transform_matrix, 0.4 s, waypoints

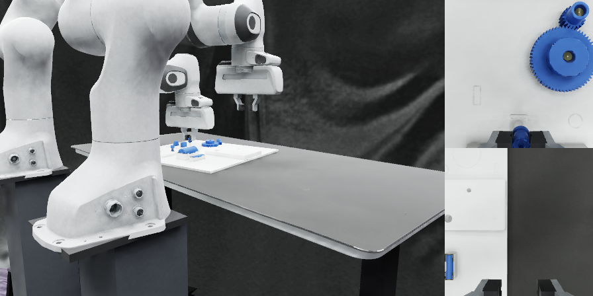R 450 -121 169, 0 0 -100, 17 -99 0, 27. L 506 202 43, 3 0 -100, 17 -99 1, 13. Camera -312 -802 235, 69 70 -18, 72 -70 0
right matrix: 0.985 0.171 0.000 0.450 0.171 -0.985 0.001 -0.121 0.000 -0.001 -1.000 0.169; gripper: 0.027
left matrix: 0.985 0.171 0.033 0.506 0.171 -0.985 -0.003 0.202 0.032 0.009 -0.999 0.043; gripper: 0.013

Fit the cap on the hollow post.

right matrix: 0.985 0.170 0.001 0.451 0.170 -0.985 0.001 -0.120 0.002 0.000 -1.000 0.170; gripper: 0.028
left matrix: 0.984 0.171 0.041 0.504 0.170 -0.985 0.007 0.203 0.042 0.000 -0.999 0.048; gripper: 0.000
